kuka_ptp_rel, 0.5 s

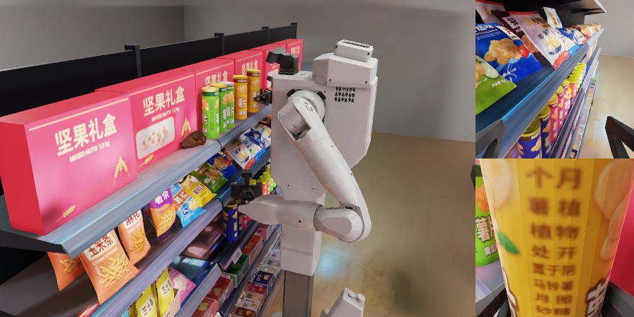R joints 26 -27 -46 146 -52 -40 39, 356 -298 705, 76 64 2, 64 -76 1, 69. L joints -46 25 0 -130 17 -7 52, 248 81 393, 38 -93 -1, -93 -38 1, 89. Camera -360 1677 1139, 35 -87 -34, -93 -38 0

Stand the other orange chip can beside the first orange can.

R: PTP_REL {A1 0.84, A2 -2.99, A3 3.50, A4 -1.53, A5 -0.72, A6 3.76, A7 -6.60}
R: GRIP(62.4)
L: GRIP(90.0)
